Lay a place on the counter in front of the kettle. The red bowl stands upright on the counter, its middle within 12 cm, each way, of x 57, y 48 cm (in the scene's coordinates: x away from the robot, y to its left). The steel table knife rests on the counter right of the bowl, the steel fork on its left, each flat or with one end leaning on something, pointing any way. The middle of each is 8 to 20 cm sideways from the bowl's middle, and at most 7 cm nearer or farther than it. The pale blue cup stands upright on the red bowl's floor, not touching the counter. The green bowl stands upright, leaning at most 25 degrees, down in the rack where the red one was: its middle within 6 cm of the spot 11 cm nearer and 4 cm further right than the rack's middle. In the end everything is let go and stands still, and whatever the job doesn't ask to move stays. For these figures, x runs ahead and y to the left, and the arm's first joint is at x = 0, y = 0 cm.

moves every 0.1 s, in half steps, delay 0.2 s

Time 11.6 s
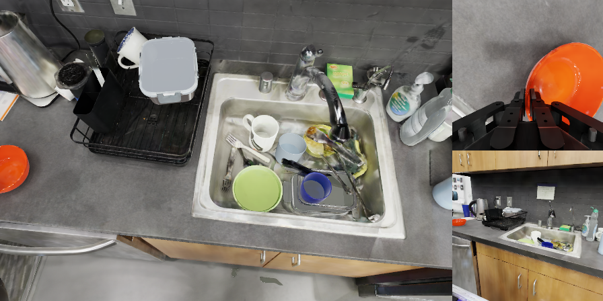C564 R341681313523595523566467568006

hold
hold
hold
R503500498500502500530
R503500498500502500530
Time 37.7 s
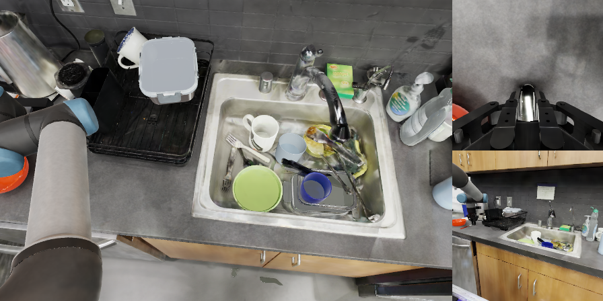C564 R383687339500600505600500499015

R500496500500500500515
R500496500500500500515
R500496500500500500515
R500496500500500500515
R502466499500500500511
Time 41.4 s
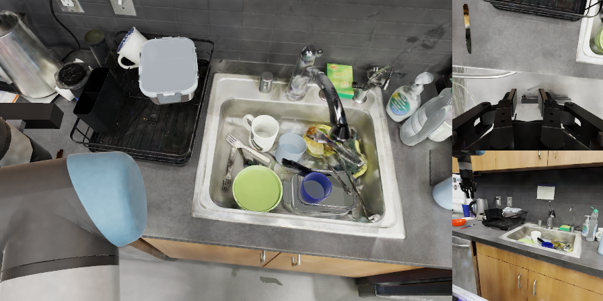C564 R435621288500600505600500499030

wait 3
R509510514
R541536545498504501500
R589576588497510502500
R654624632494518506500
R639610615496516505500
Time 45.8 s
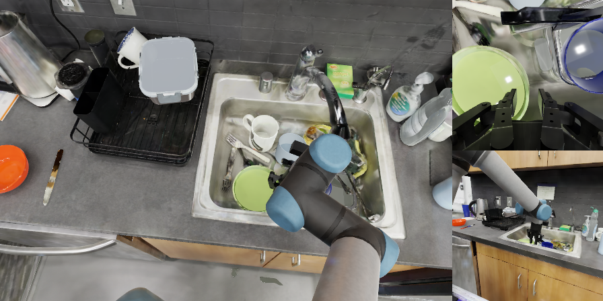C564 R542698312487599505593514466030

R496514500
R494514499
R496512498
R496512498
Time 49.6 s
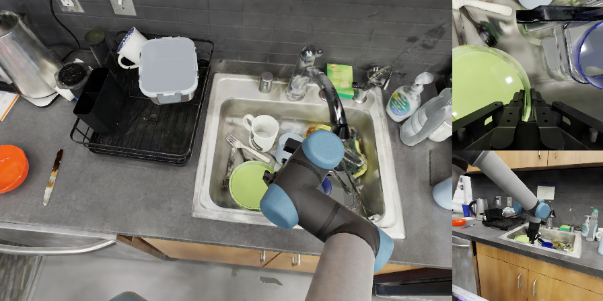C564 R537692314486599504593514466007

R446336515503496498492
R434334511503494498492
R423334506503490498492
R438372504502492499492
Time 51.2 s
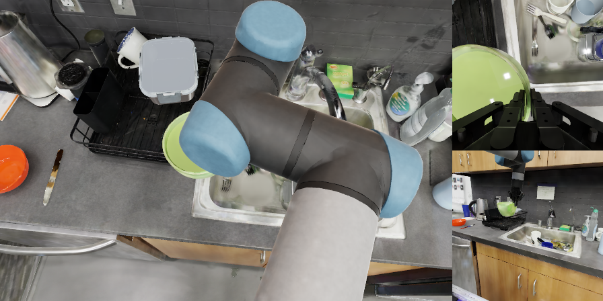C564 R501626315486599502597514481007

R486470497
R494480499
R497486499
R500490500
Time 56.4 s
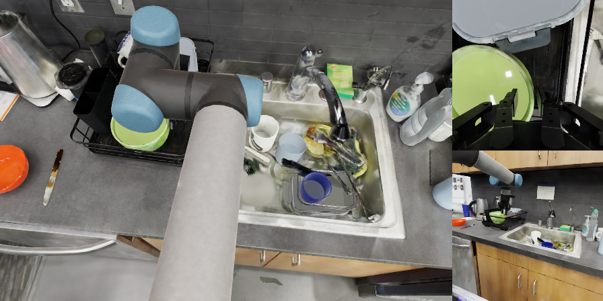C564 R464656345486599501598514488027

R576384482519504514500
R604374474524504520500
R624372469532506525500
R601402472526504519500
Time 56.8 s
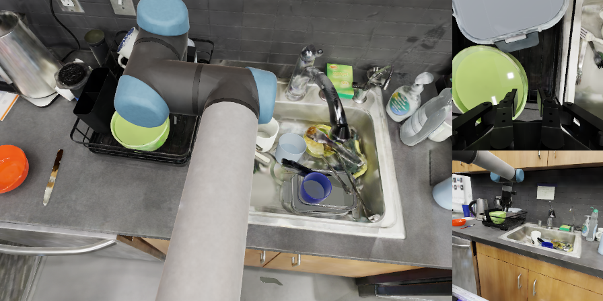C564 R471645344482598505598518488027

R606402469527506521500
R612400467528506522500
R624392464532506525500
R636384461533506526500
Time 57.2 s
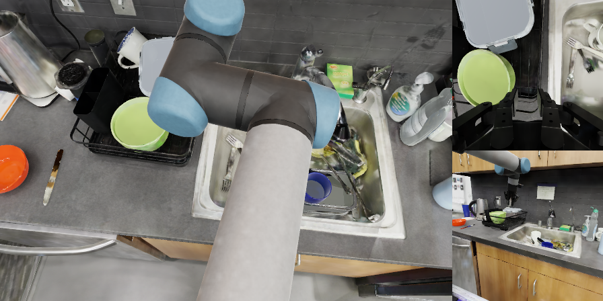C564 R486631340473594519595530488027

R606410469527504521500
R572436476519504514500
R540462484511502507500
R518480491505502504500
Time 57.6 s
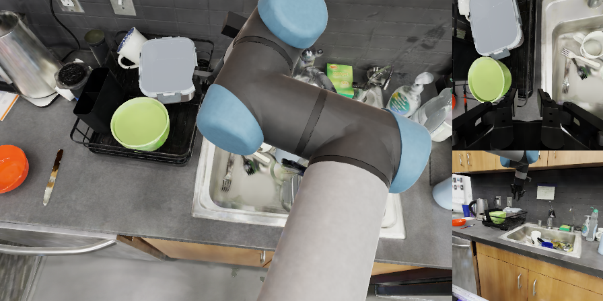C564 R499620337465589529592539490027

R506490494
R502494496
R500496496
hold
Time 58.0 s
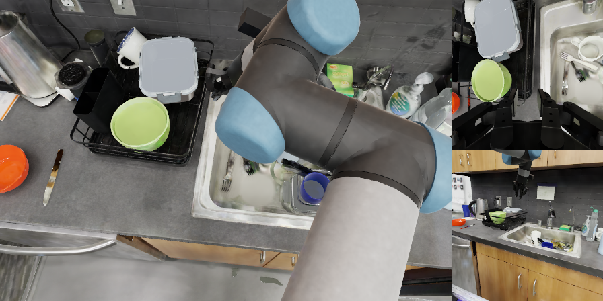C564 R502618336464588531591541490027

hold
hold
hold
hold
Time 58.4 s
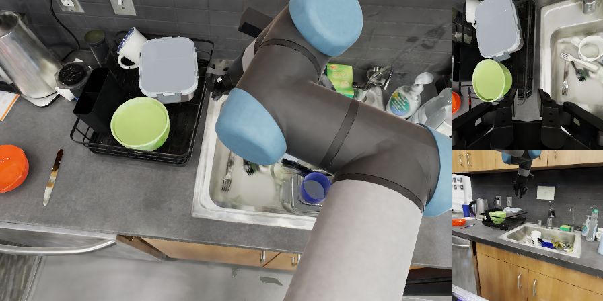C564 R501618335464588531591541490027

hold
R502512506
R507540519
R517584534
R528638551
R533694564
R536742567
R528702551
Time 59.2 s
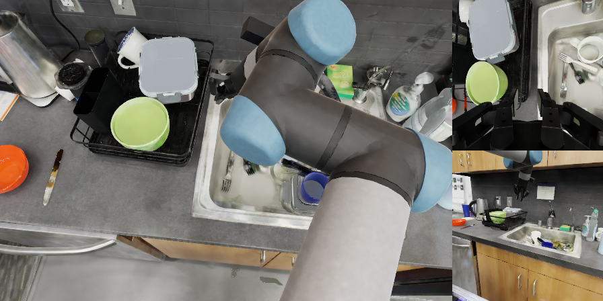C564 R504628340464588531591541490027

R523728544
R518750531
R511702521
R506726510
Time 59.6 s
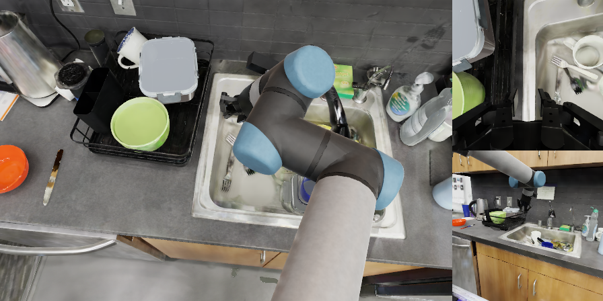C564 R508659347464588531591541490027

R498738497
R491754482
R490702480
R485694472
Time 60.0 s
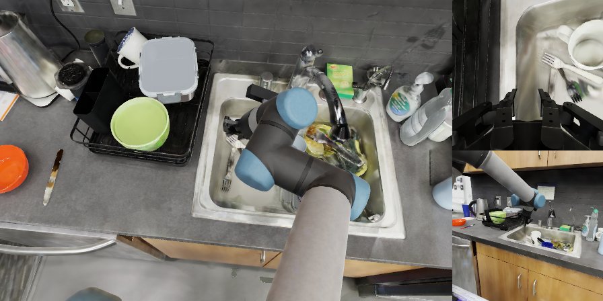C564 R508686347464588531591541490027

R481674467
R480656465
R482624469
R488586477
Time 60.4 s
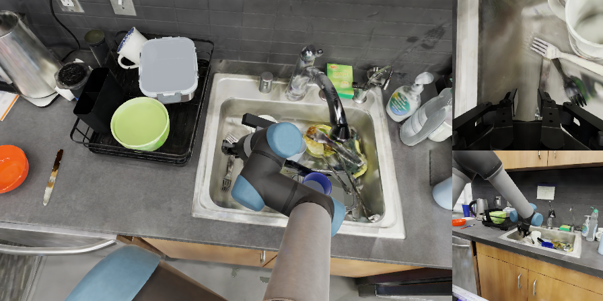C564 R506707344464588532591541490027

R490554485
R495530492
R497518495
R498512497
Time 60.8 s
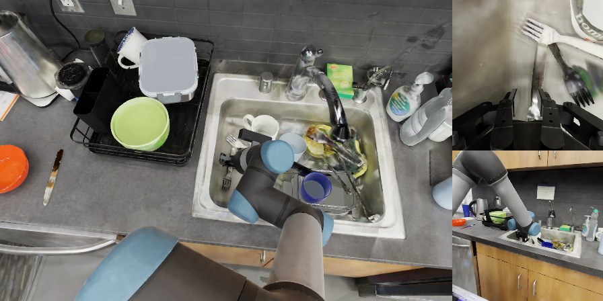C564 R505714342464588532591541490027

R499510498
R499508498
R500506500
hold
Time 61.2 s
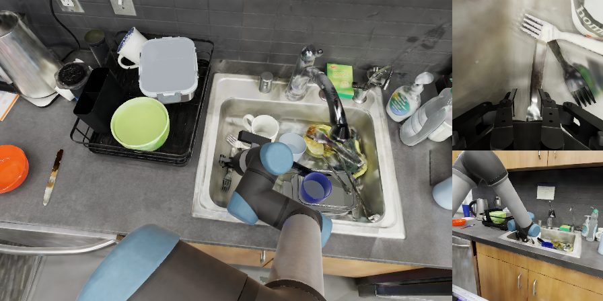C564 R505715341464588531591541490027

hold
hold
hold
hold
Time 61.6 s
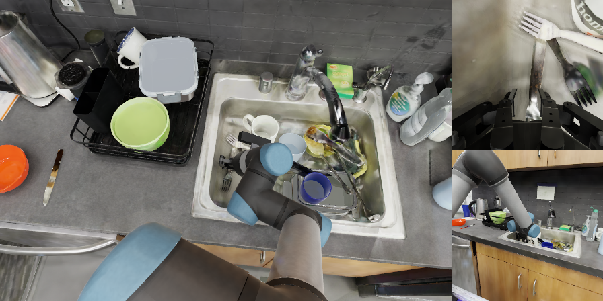C564 R505716341464588531591541490027

R501496502
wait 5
R495502503502504499472
R490508506502508499472
R490514506502508499472
R490520504
R493522500500504500484
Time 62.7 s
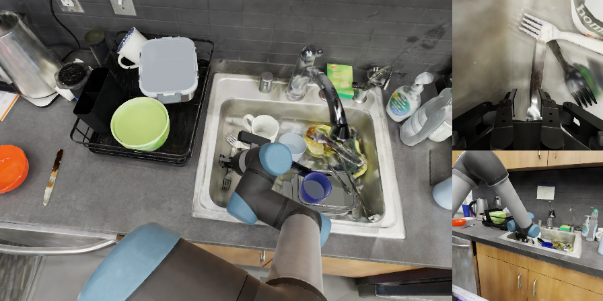C564 R504716342465588532591540489016

R494520499
R495516496
R495512496
R495512496
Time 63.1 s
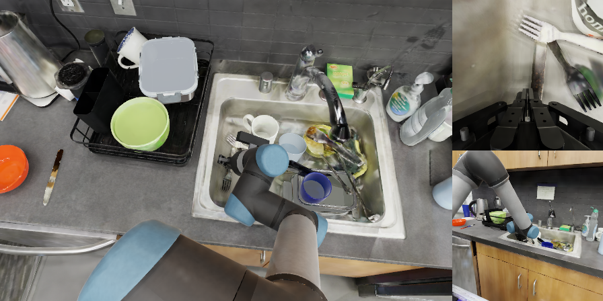C564 R504717343466588533591540487001

R495512496
R503514486496500490499
R509512477495500482499
R513510473496500474499
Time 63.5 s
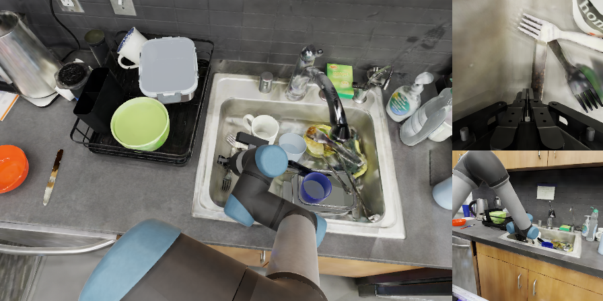C564 R503718342466588533591539487001

R517506468495500470499
R518506465494500468499
R519500467495500470499
R517498470496500472499
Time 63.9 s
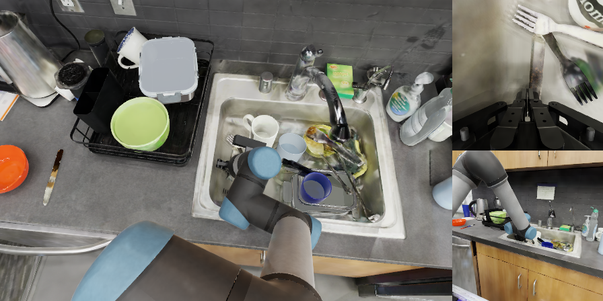C564 R505720339477592531595528487001

R514498477496500479499
R513500475495500482499
R513502475495500482499
R512500478497500483499
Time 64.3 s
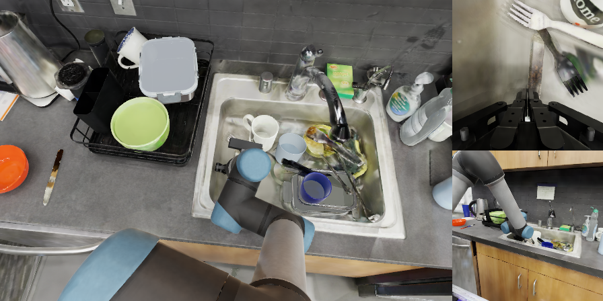C564 R507720336486594530597519487001

R512498478497500483499
R512500478497500483499
R511502476496500486499
R510500479496500486499
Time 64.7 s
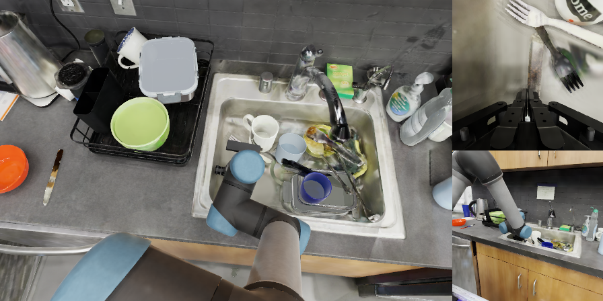C564 R508719335492595530598513486001

R509502480497500488499
R506488484496500490499
R504476488497500495499
R504478491
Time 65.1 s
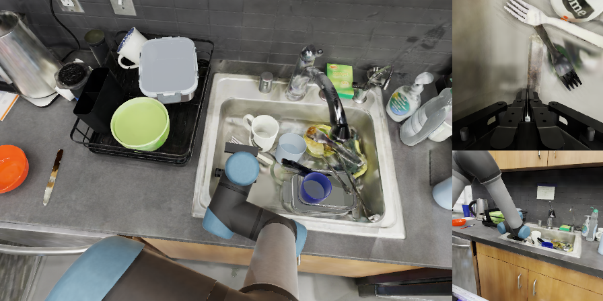C564 R509719333497596529599507486001

R501480494
R501486497
R500490500
R500500500
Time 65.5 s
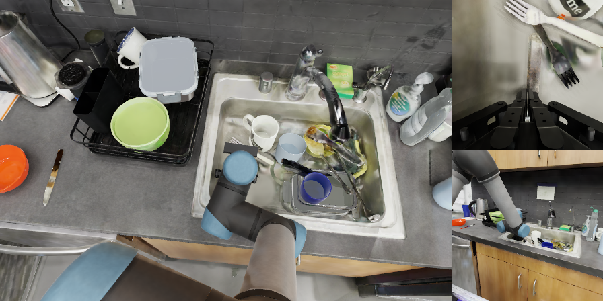C564 R509717332498596528599506486001

R500500500
hold
hold
hold
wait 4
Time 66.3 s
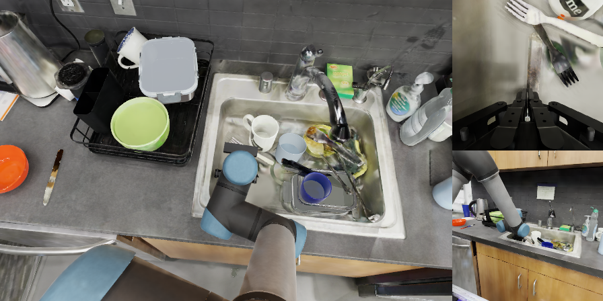C564 R509717331498596528599506486001

hold
hold
R502504503497500499531
R504504507496502500531
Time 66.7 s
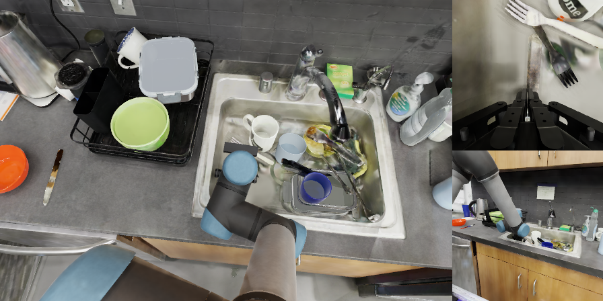C564 R509717332498596528599506486001

R508504509494502499531
R509504511494502499531
R510504512494502499520
R509504511497502499505
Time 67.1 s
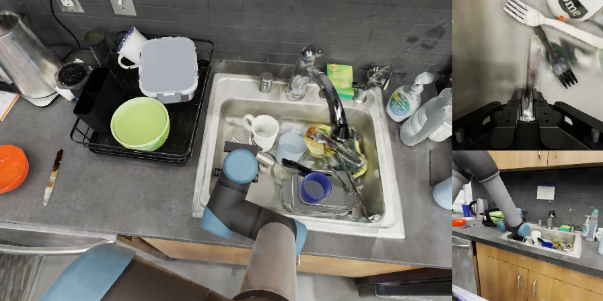C564 R510717332499596527599505486026

R507504512
R505502508
R504504507497502499500
R503504505
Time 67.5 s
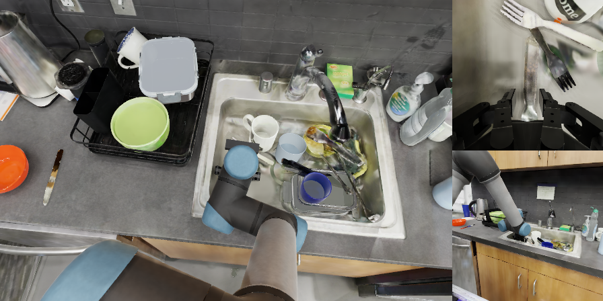C564 R510717334499597526599505485031

R503506505
R503508505
R503508505
R502508503
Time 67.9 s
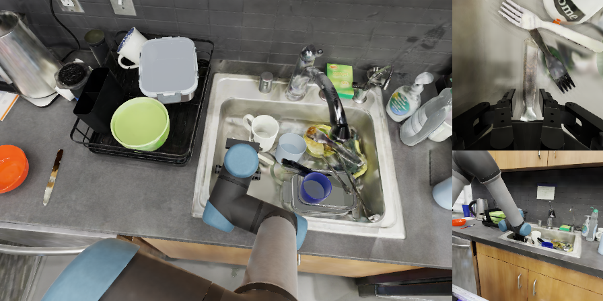C564 R511718334500597525599504485031

R502508503
R502508503
R503508505
R503508505
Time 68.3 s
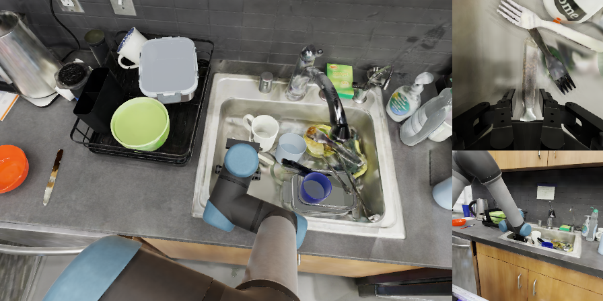C564 R511719334500597524599504485031

R503508505
R503508505
R502506503
R502504503
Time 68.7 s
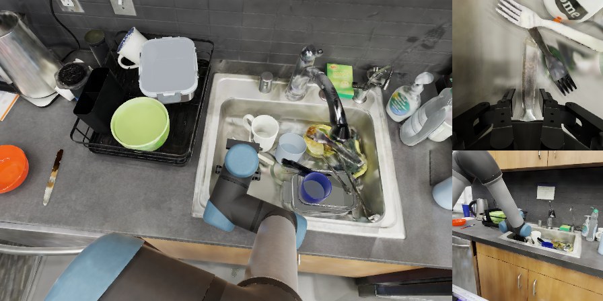C564 R511720334500597524599504485031

R502502503
hold
hold
hold
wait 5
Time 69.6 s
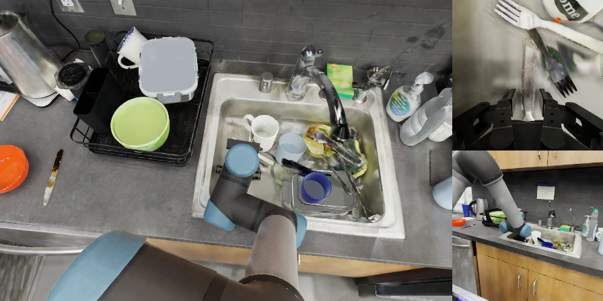C564 R511720335500597525599504484031

R501500497497500499468
R501500497497500499468
R501500497500500500468
hold
R497500499500500500479
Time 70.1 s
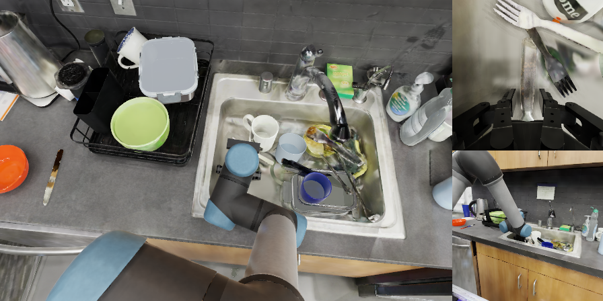C564 R512720335500597524599504484020

R496498498500500500482
R501460494500500500482
R506422494500500500482
R507380489
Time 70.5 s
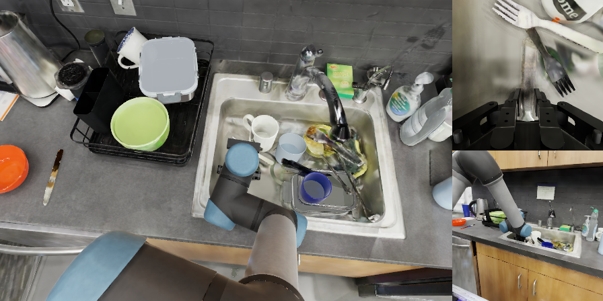C564 R512720335500597524599504484017

R506350484
R502328480
R498316478
R497356481
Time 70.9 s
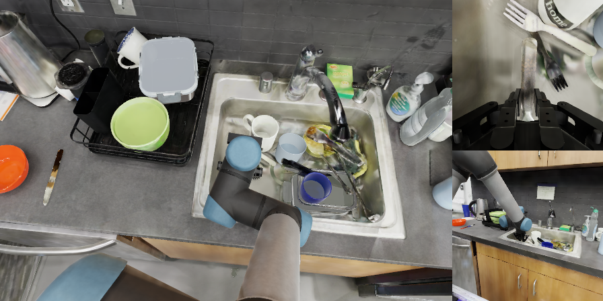C564 R512707333500597523599504484017

R492352479
R488348477
R473336477
R460326474
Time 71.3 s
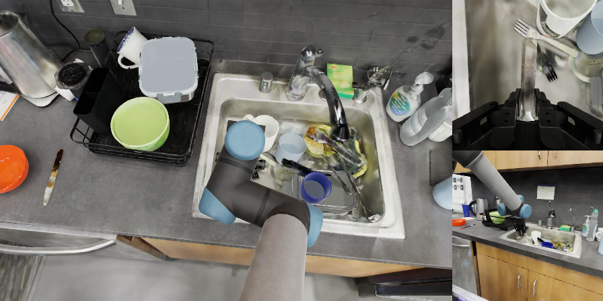C564 R511688330500597523599504484017

R464364480
R445366480
R429368481
R404368480
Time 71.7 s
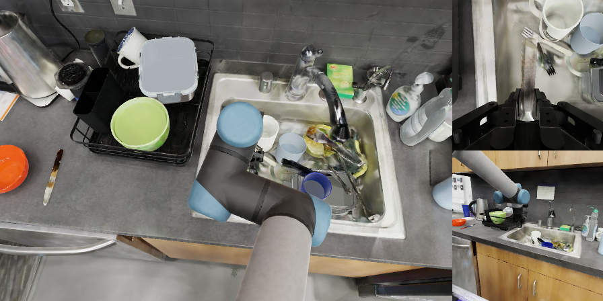C564 R506669327500597523599504484017

R385366478
R404396483
R395400484
R388400483
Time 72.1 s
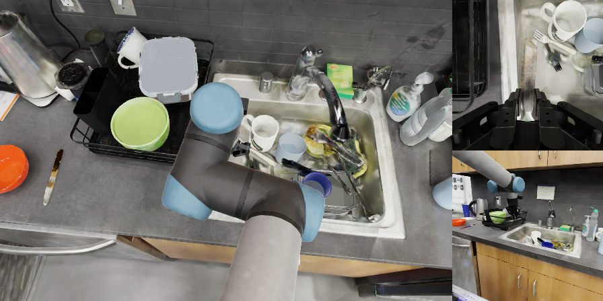C564 R494654325500597523599504484017

R375394482
R362386481
R392408483
R388406483
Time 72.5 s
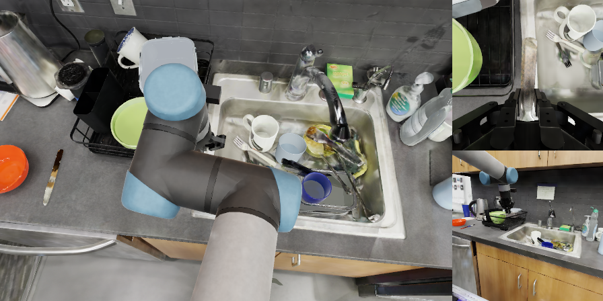C564 R482645324500597523599504484017

R385404483
R372394481
R362386481
R392408483
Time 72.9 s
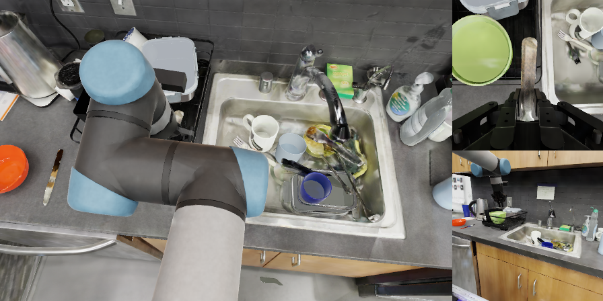C564 R466632322500597523599504484017

R426434488
R457460492
R478476495
R489486498
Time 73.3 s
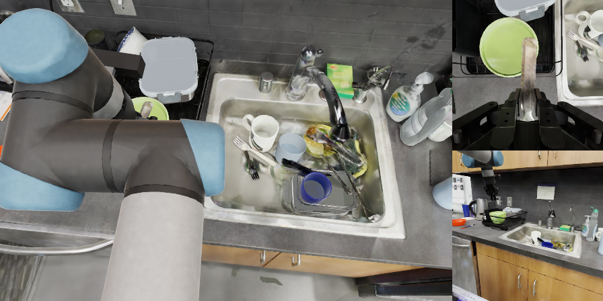C564 R456624320500597523599503484017

R496492498
R500496500
hold
R504502500
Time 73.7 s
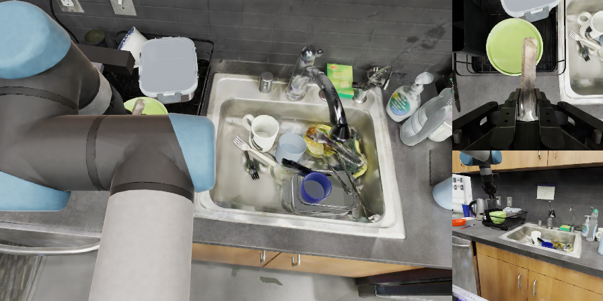C564 R454622320500597524599504484017

R504502500
R503502501
R503504501
R503504501
R502504499
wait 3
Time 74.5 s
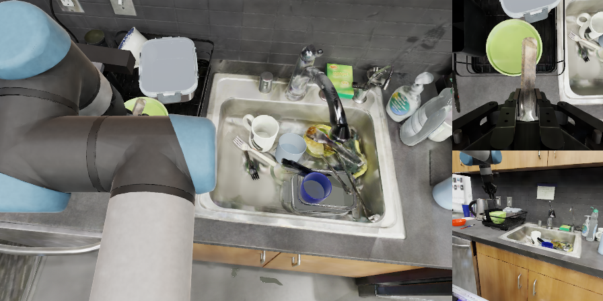C564 R455622320500597524599503484017

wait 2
R491500508
R464504530
R423512561498498501490
R370524597498496501490
R309544625498494501490
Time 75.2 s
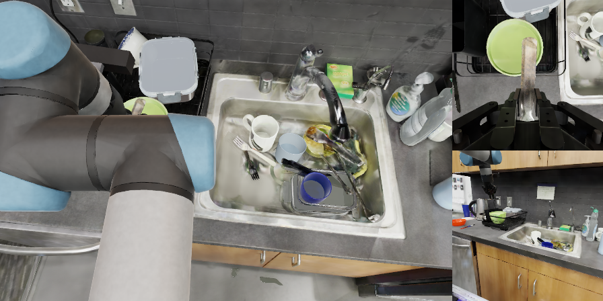C564 R452623321500597524599504484017

R334540605
R285562613499494498490
R232588611499494498490
R273578587
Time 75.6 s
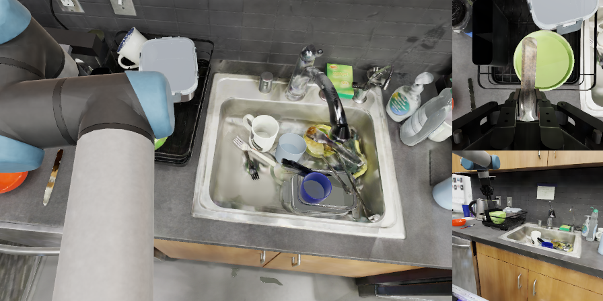C564 R433627335499597523599504486017

R217608580500494500490
R284586551
R226618538500494500490
R289594522
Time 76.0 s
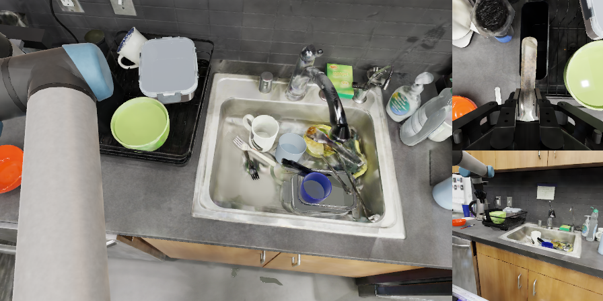C564 R399638346499597523599504489017

R231630505502494499490
R292604497
R239640473
R300610475
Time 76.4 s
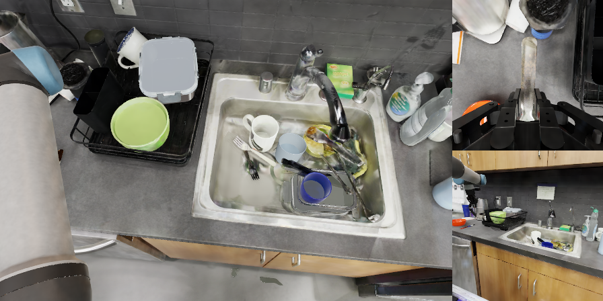C564 R374650348498597523600504491017

R258640450502496499490
R317610457
R289632432502494499490
R286642416
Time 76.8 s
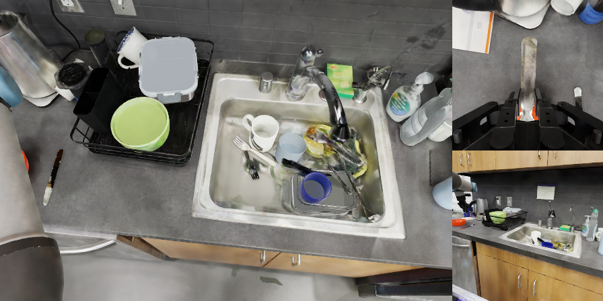C564 R348664345498597524600504492017

R329616428
R343612424
R382588437
R419564454
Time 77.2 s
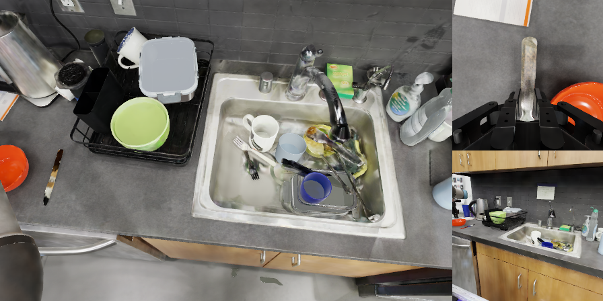C564 R323679335498597524600504494017

R449542468
R472526482
R485516491
R492512495
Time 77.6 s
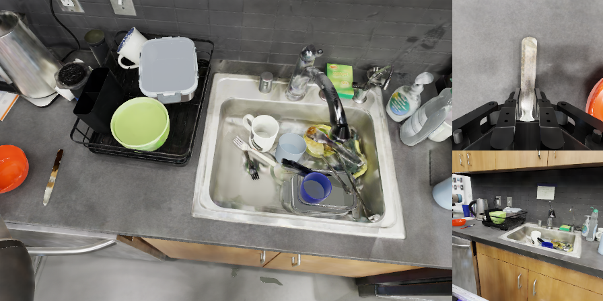C564 R316685331498597524600504494017

R495510496
R496508498
R499506498
hold
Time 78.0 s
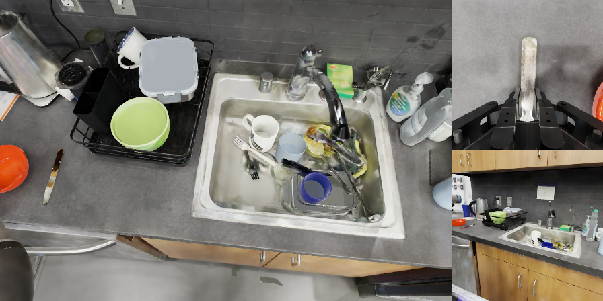C564 R315686330498597524600503494017

hold
hold
hold
R500500500500498500514
R500500500500498500510
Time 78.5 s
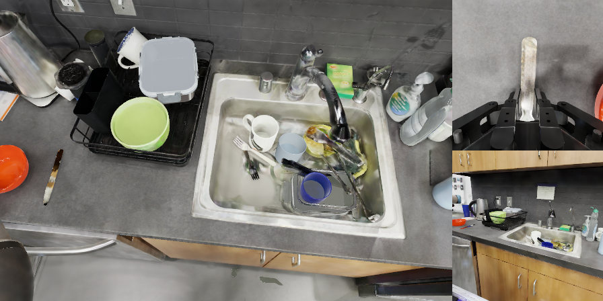C564 R315686330498597524600503494017

R500500500500498500510
R502500499500500500510
R503468501500500500507
R504436500
